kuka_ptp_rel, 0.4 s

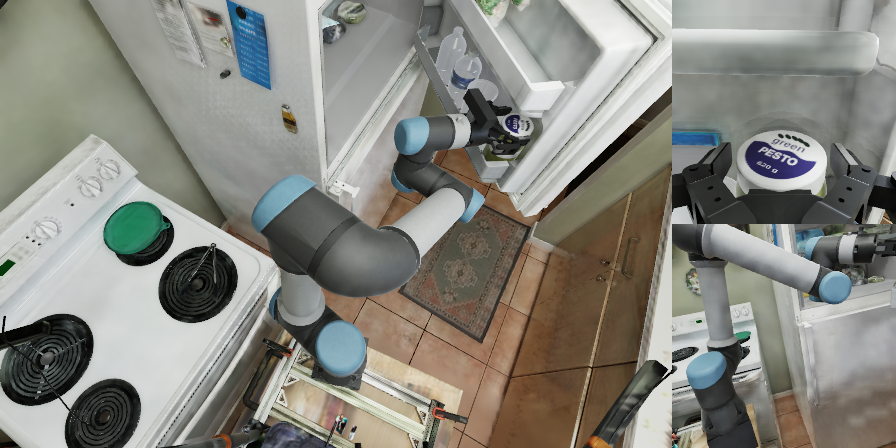R joints -209 -82 112 -199 -122 6, 545 -302 441, 46 -87 -17, -88 -47 0, 85. Camera -115 -13 1074, 44 10 -89, 22 -98 0

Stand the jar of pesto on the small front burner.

PTP_REL {A1 -0.04, A2 0.05, A3 -0.02, A4 -0.04, A5 0.04, A6 -0.02}
GRIP(84.7)
